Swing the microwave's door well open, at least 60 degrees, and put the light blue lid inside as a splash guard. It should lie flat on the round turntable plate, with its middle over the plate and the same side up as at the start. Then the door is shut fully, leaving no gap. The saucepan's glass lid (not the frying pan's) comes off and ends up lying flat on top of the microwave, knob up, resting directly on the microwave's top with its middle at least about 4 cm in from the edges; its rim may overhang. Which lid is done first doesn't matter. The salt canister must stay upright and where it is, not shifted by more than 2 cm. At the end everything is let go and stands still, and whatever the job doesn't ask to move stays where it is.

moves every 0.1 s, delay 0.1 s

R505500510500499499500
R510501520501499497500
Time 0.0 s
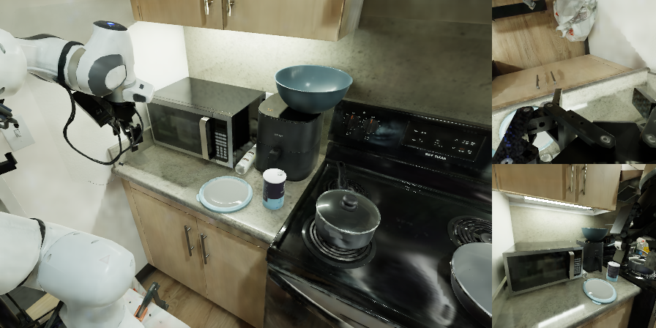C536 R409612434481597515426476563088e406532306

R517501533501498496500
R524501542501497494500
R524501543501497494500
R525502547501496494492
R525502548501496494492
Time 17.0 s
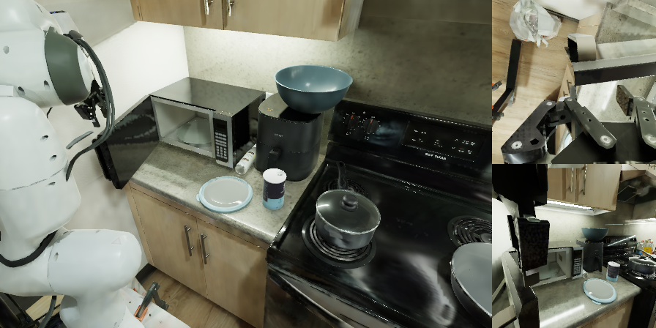C536 R375614473506599511524488596054e412533354

R547507477511514493500
R546508477511513494500
R546509478511513494500
R545510479511513494500
R545514480510512494500
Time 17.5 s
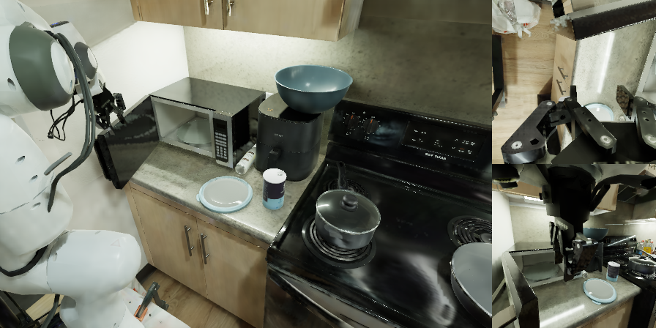C536 R392617467515597522536474590054e414529339

R544517481510512494500
R541519483509511495500
R540522485509510495500
R538525487509510495500
R536525488508509495500
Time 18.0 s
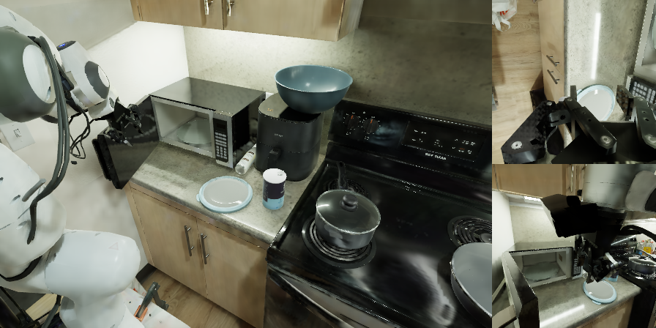C536 R407624460524593529545463581054e414528330

R534528490508508496500
R533530491507508496500
R531530493507507497500
R530531493506507497500
R530532495506507497500e489501512
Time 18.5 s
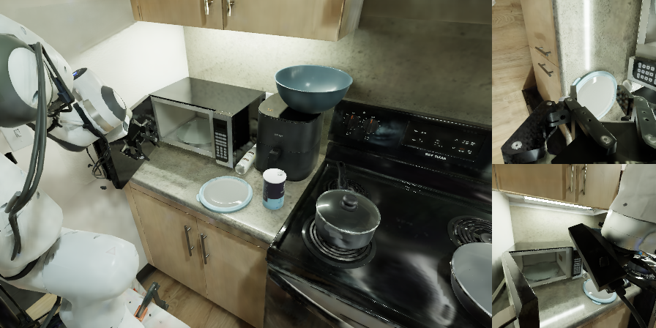C536 R420636456530589534549455574054e414529328

R528532496506507497500e487502517
R528534498506507497500
R528536498506507498500
R527536499506507498500e449513532
R531538498506507497500e442518537
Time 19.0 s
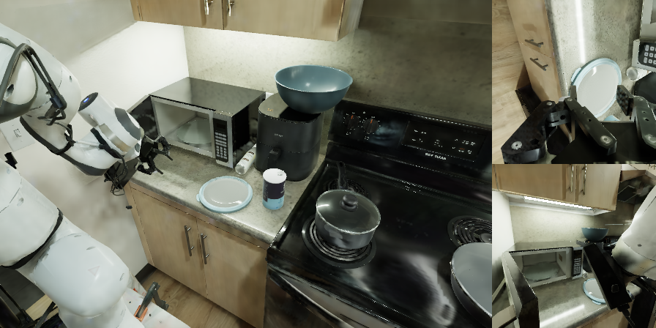C536 R431648452535586538552449568054e407530332

R535540496506508497500e437524542
R536540494507509496500e437528544
R539541493507509495500e437534549
R539540493506508494500
R535535496506508495500
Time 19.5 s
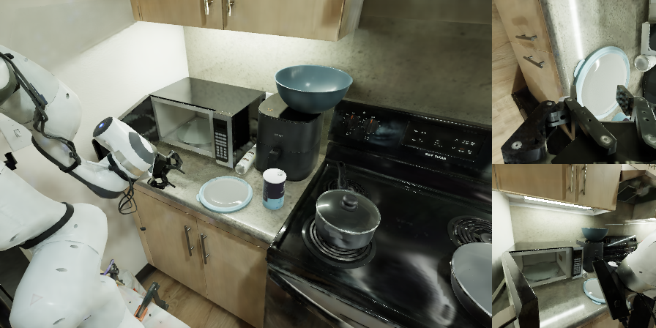C536 R441661449539583540556444561054e391536345

R523522502505506496500
R515517508506504497500
R509513512506503498500
R506513513506503499500
R505512513506503499500
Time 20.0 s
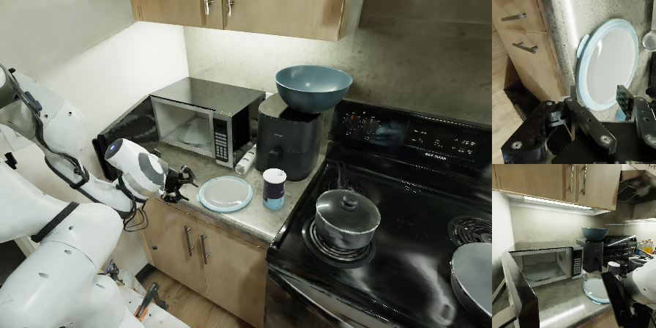C536 R452671445546580540556440557054e380545357

R502510514505503500500
R500509514505502501500e498511517
R498508515505502502500e502507515
R497507515505501502500
R496507515504500502500
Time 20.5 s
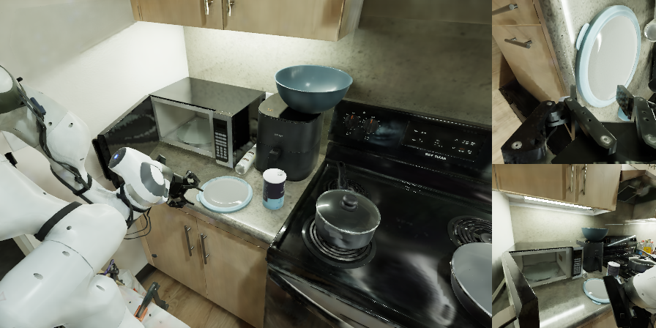C536 R457675443549577540556437553054e376551363

R495505515504500502500
R493503516504500502500
R491501517503499502500e507499507
R490501518503499502500e508497505
R488501518503499503500
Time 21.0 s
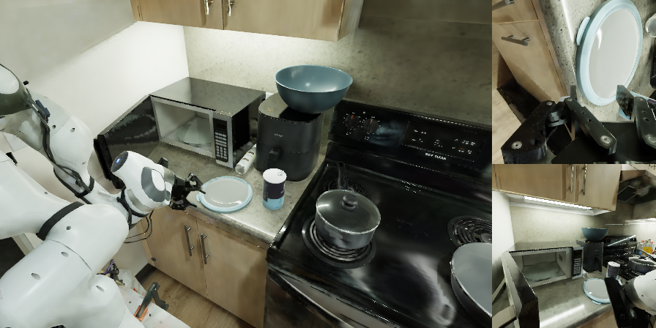C536 R459677443551576540556435552054e376553366

R486501518503499504500
R488499516503499504500
R491498513502499504500
R495498508501500503500
R497499503
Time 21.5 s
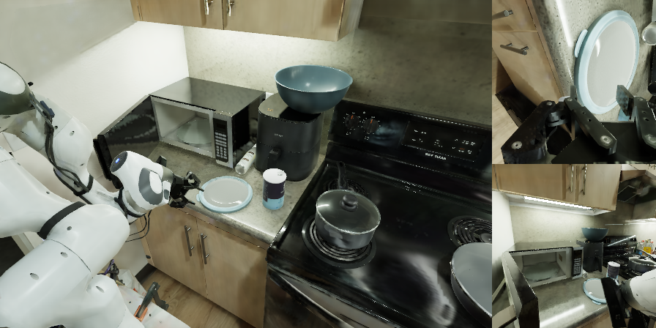C536 R456677447549576543556435551054e377553367

hold
R499502497
R500502497
R501502496
R501502496
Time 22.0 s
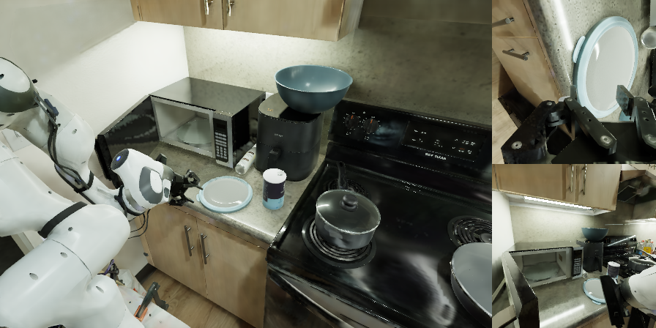C536 R455676448547577543558436550054e379551367

R501502497
R501501497
hold
hold
hold
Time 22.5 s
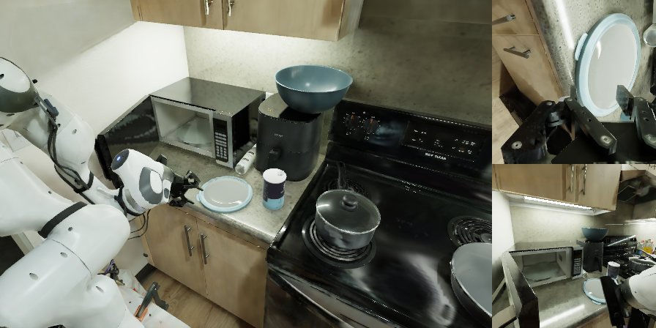C536 R456677447548577542558436551054e379551367

hold
hold
R503511502500500499511
R506523503500500499511
R510536505501500499521
R514543509502500499512
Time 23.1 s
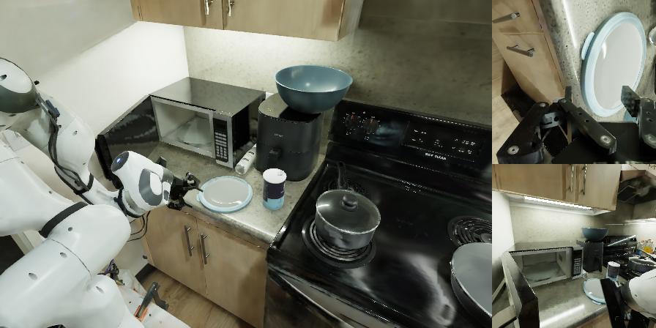C536 R455680446547578541558437552065e379553369

R514536511503500499511e507534544
R513533512503500499505e509532539
R510530513
R507525514
R507522514
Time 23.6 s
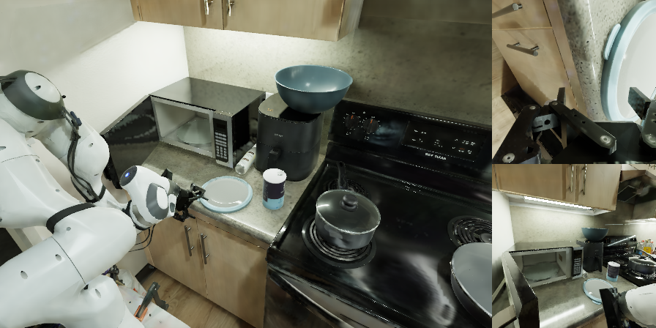C536 R458693446548578541558437552080e380563381

R505515513
R503509511e508510513
R496504505503500501500e504504506
R490501500
R484501495
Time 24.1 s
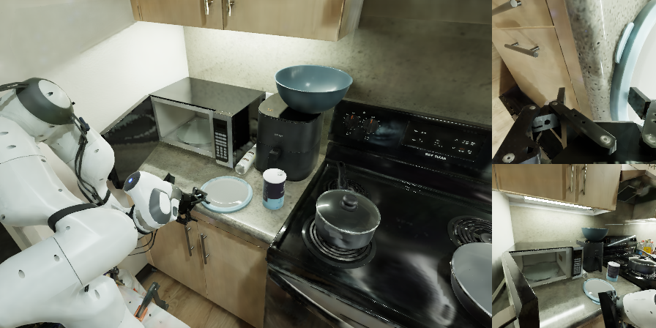C536 R460697447549577541557436551080e380568385

R480501490
R476501486
R474501483
R474501482
R474501482
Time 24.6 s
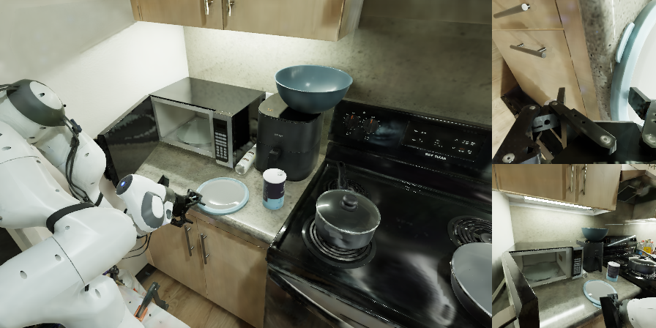C536 R455697444550576542557435551080e376568383

R480501486e498493492
R485502491501500503500e503493496
R495495500501500503500
R504487508501499503500
R510480514501499503500
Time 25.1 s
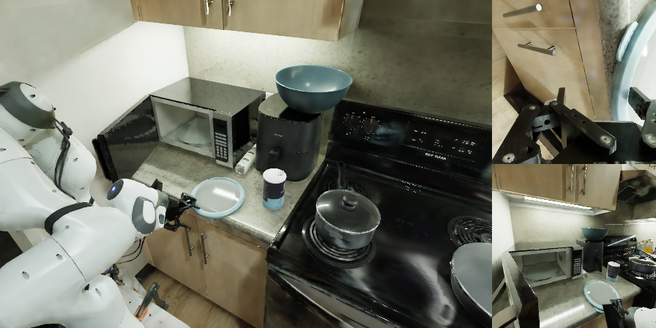C536 R451698441550576542556435551080e373568379

R514476518501499503500
R510481515500499504500
R504488512500499504500
R499494508499499504500
R497497506499499504500
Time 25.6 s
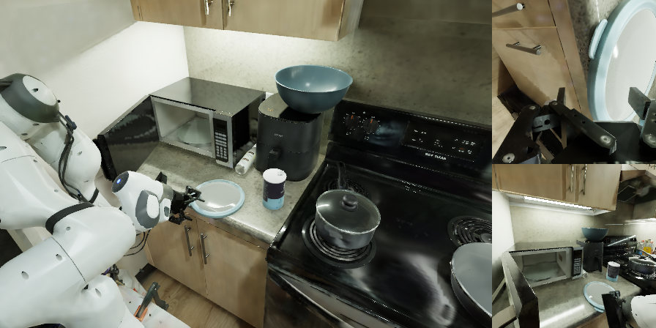C536 R456692444551575542556434550080e377563379

R497498506499499503500
R497498506500498503500
R498498506500499503500
R499498504
R500499502
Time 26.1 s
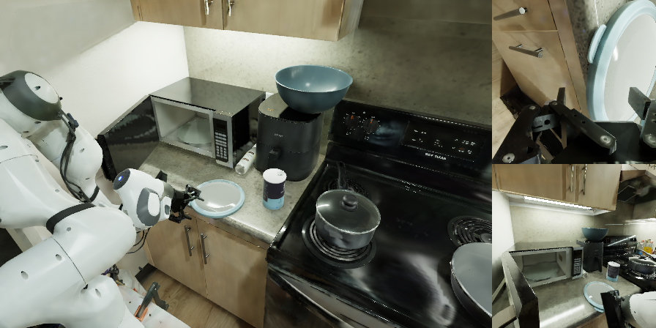C536 R455691445549576542557435551080e379561379

hold
hold
R499501499
R499502499
R499501499
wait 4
R499501501
R498500502
R499500502
R499500502
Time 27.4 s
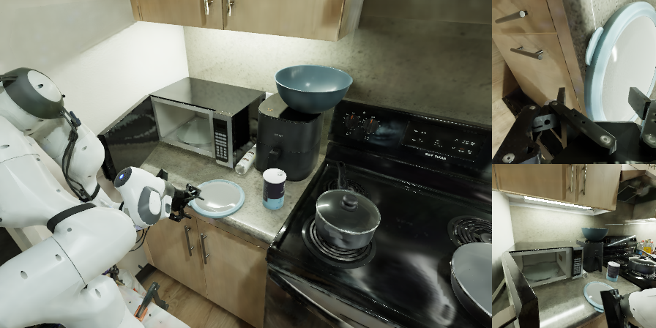C536 R454691445548577542558436551080e381560379

R500500502
R501499502
R501499502500500499460
R501499502500500499460
R501499502501500499460
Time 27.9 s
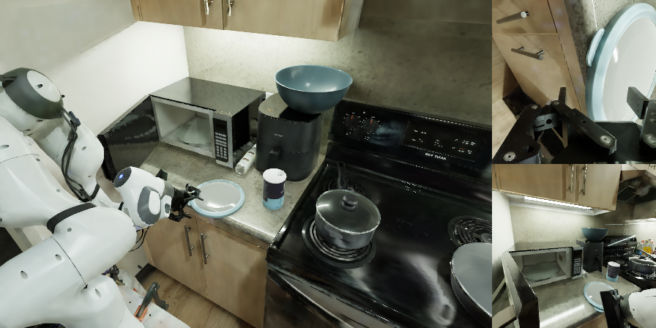C536 R454691445547577542558436551072e380560379

R502499502501500499460
R503499501501501499460
R503499501501501499460
R503499501501501499461
R503499501501501499470
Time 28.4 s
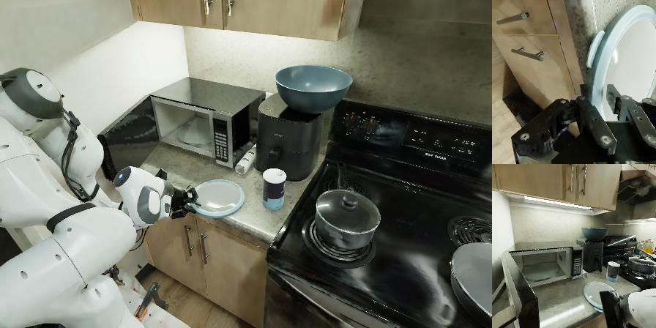C536 R454691446547577543558436551028e380560379

R502501500500500499474
R501501499500500500475
R500501499500500500475
hold
hold
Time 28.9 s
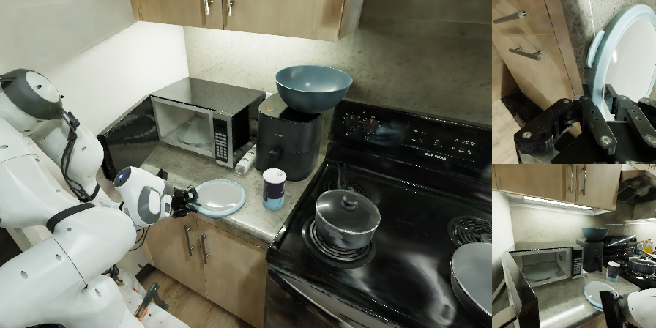C536 R455691446548577543557436551024e379560379

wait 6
R499489499
R499478499
R498463501500497500490
R496451501500494500490
R494445502500490500490
R492444501500487501490
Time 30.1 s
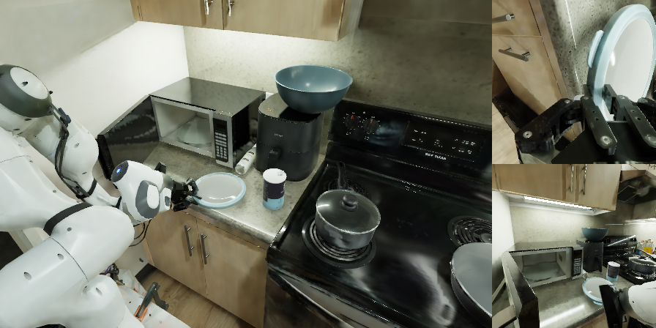C536 R455681449550573547553432551022e379557374

R493462496499490503490
R494481492497493504490
R495495491497496504490
R497501492497497503490
R498501494497498502490
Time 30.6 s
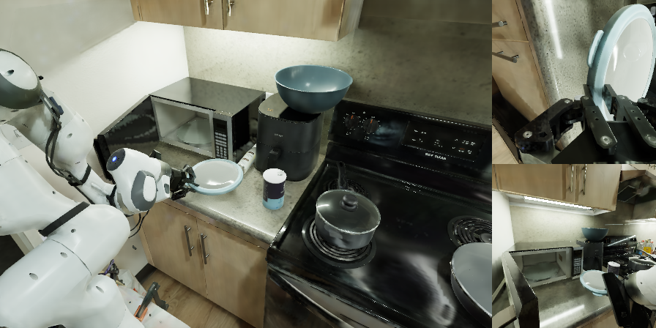C536 R454669450546572552548431554022e384547365

R498501495497498502490
R498500497498498502490
R498500498
hold
hold
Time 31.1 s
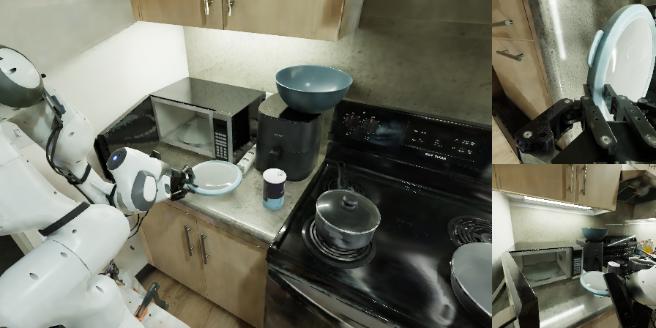C536 R453669449544574551548433556022e386545364

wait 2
R502500501
R502500501
R502500501
R502500501
R502500501
R491499510500495499490
R481498519500489499490
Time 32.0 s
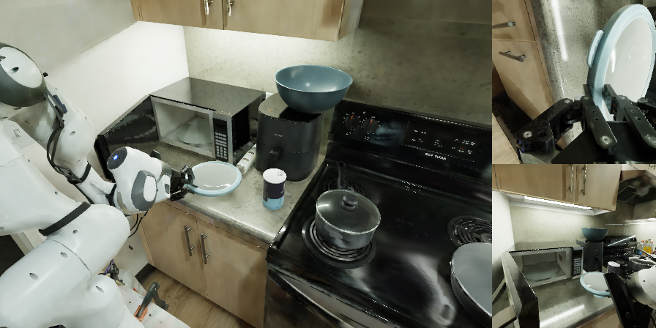C536 R453670449542575551548433557022e387544363

R470496529501484499490
R464494535502482499490
R465493534503483500490
R464493535503484501490
R464493536503484501490
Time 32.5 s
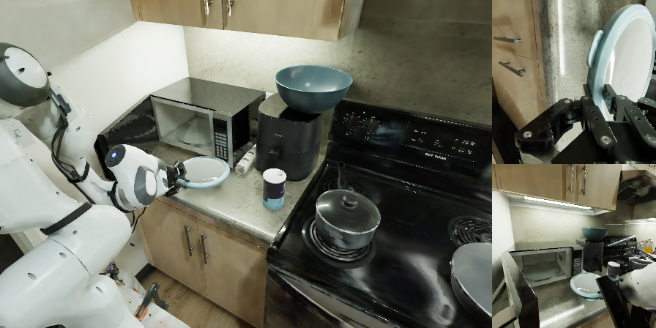C536 R443669457534575557536433565022e388544365

R464492537503485501490
R464492539503487501490
R464493540503488501490
R465494539502490501490
R468496542502491500490
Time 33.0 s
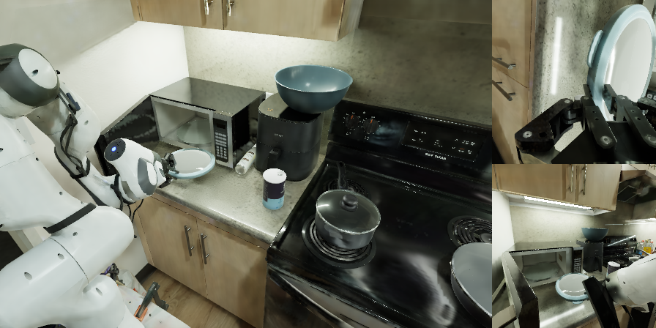C536 R431668469523574563525432569022e391545368

R471498545501492500490
R475500545501494500490
R481502549501495499490
R486504552501497499490
R488505551501498500490
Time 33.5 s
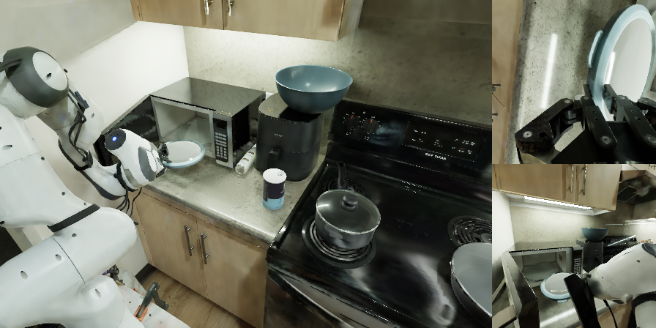C536 R422666484517573566518432571022e393547372

R492506554
R495507555
R496507554502500501490
R498507555
R499508556
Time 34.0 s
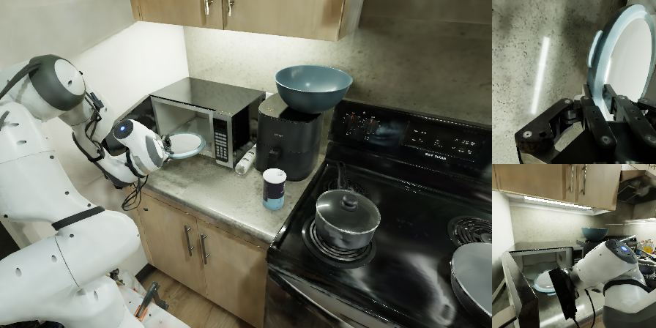C536 R421666500516573567515431571022e396552380

R499509555
R501508556501501502490
R503508556501502502490
R503507555501502503490
R505507555502501503490
